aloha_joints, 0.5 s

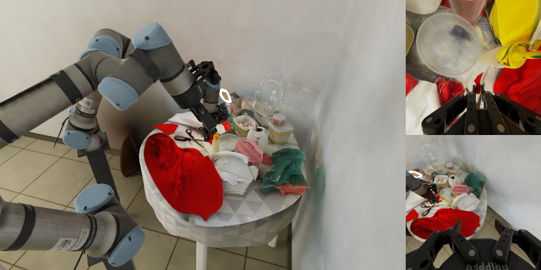R joints -71 -53 -112 -78 82 15, 370 -358 410, 47 2 -88, 3 -100 -1, 87. L joints -103 -119 -93 -64 84 51, 554 10 48, -13 -7 -99, -89 -43 15, 16. Camera 95 -903 820, 35 73 -59, 90 -43 0
[-1.797, -2.074, -1.630, -1.116, 1.475, 0.887, 0.18, -1.240, -0.924, -1.957, -1.363, 1.437, 0.265, 1.00]

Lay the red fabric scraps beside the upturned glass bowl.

[-1.806, -2.119, -1.595, -1.107, 1.473, 0.879, 0.00, -1.240, -0.924, -1.957, -1.363, 1.437, 0.265, 1.00]
